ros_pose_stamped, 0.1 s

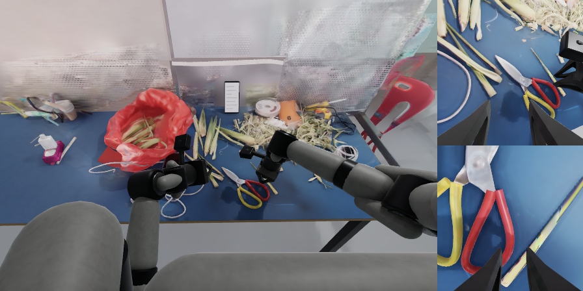R 518 -99 39, 7 13 -99, 87 -48 0, 23. L 474 105 148, 65 -44 -62, -18 -88 44, 37. Base. Camera 64 60 680, 70 0 -72, 0 -100 0
right_pose: {position: {x: 0.5175, y: -0.0990, z: 0.0392}, orientation: {x: -0.859, y: -0.506, z: -0.062, w: 0.037}}
right_gripper: {position: 0.0227}
left_pose: {position: {x: 0.4745, y: 0.1054, z: 0.1479}, orientation: {x: 0.900, y: -0.002, z: 0.362, w: 0.244}}
left_gripper: {position: 0.0373}
base: {forward: 0.0000, left: 0.0000, turn_left: 0.000}

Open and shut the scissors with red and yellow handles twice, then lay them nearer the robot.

right_pose: {position: {x: 0.5198, y: -0.0965, z: 0.0381}, orientation: {x: -0.858, y: -0.507, z: -0.067, w: 0.036}}
right_gripper: {position: 0.0230}
left_pose: {position: {x: 0.4746, y: 0.1055, z: 0.1479}, orientation: {x: 0.900, y: -0.002, z: 0.362, w: 0.243}}
base: {forward: 0.0000, left: -0.0001, turn_left: -0.001}
